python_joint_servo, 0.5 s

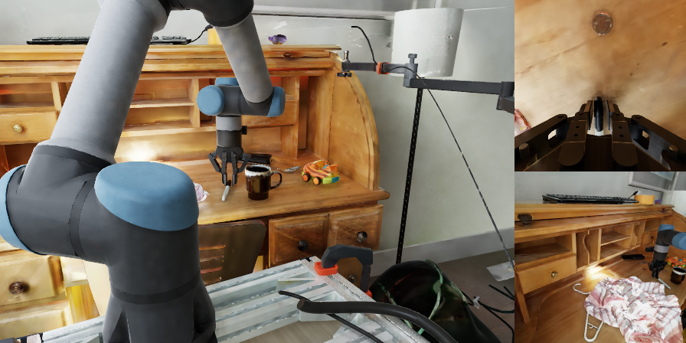R joints -214 -52 91 -127 -91 -10, 617 -250 26, -5 2 -100, -40 -92 0, 19. Camera -456 6 400, 91 -29 -30, -31 -95 0
arm.servo_j([-3.727, -0.904, 1.597, -2.211, -1.581, -0.175])
arm.gripper.move(0.019)

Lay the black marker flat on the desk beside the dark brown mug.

arm.servo_j([-3.738, -0.990, 1.613, -2.143, -1.581, -0.177])
arm.gripper.move(0.038)
